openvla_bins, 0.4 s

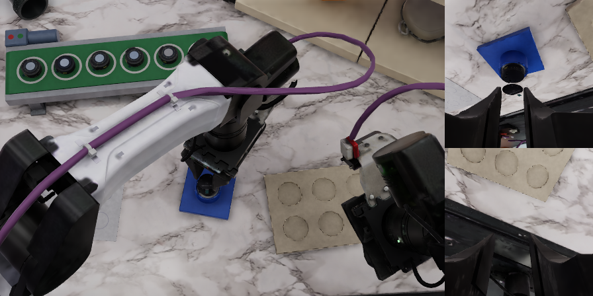R 210 127 742, -17 7 98, 87 -46 19, 43. L -17 38 822, -1 36 93, 84 51 -19, 23. Camera 853, 1 -35 -94

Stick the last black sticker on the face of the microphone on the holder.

128 128 128 128 128 128 130 128 128 128 128 128 128 39
